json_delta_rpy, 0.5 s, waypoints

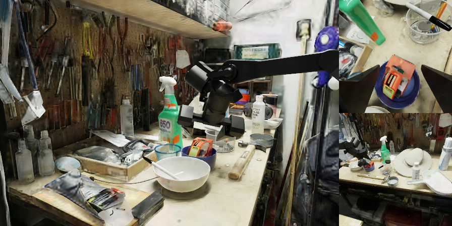R 543 -179 91, 40 -49 -78, -89 -39 -21, 76. Camera 323 474 290, 45 -87 -19, -89 -46 -1

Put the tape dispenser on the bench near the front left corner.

{"arm": {"position": {"x": 8.5, "y": -11.5, "z": -18.9}, "rotation": {"roll": 0.0, "pitch": -0.1, "yaw": -0.2}, "grip": 0.42}}
